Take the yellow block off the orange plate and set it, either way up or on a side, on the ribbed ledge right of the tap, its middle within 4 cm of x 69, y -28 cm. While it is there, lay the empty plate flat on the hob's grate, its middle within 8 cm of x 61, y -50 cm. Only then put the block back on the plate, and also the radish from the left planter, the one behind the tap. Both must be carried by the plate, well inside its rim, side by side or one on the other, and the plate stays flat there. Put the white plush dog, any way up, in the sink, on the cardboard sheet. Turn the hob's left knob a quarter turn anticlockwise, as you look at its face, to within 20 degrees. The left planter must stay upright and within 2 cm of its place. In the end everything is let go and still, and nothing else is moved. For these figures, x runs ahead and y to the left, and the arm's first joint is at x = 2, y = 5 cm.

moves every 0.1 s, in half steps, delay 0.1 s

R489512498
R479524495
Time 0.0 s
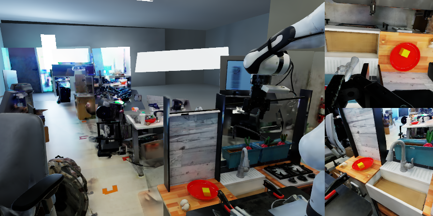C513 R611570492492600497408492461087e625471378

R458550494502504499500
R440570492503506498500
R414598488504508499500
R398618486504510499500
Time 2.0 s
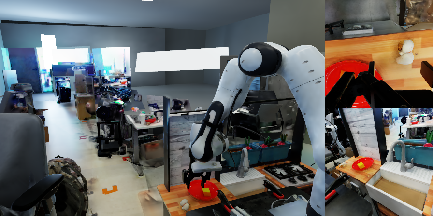C513 R539655477497600504403498478071e583498424

R445576520505506496500
R459554522504506499500
R477532522504504499500
R486516518
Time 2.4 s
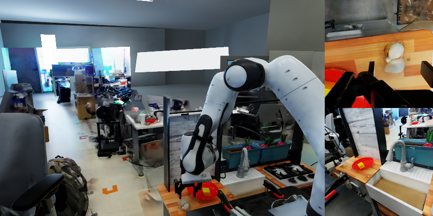C513 R530667478499600505402500479071e573508427

R493506515
R498502511
R499500508
R499502506
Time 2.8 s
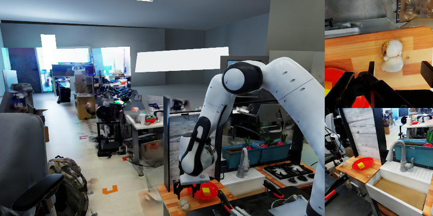C513 R529668479499600506402500480071e572510428

R499502506
hold
hold
hold
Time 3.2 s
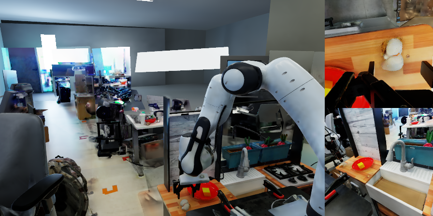C513 R529668480499600506402500481071e572511428

hold
hold
hold
hold
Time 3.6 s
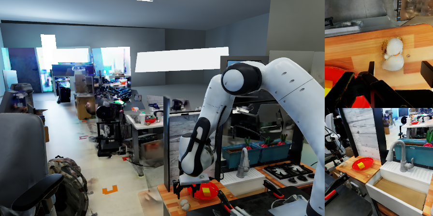C513 R529668480499600507402500481071e571511428

R498508504500492500500
R497516510500484500500
R497532512500478500500
R497544517500476500500
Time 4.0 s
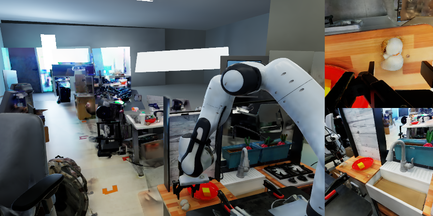C513 R529669480499600507403501477071e571512428

R499550516498480501500
R497550512498486501500
R494544509497490502500
R492538506498492504500
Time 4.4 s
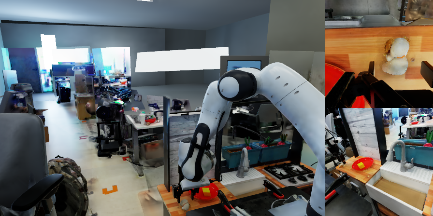C513 R529676482500600507405502470071e570517431

R492532506498494504500
R492528503498496504500
R494522502
R494520502
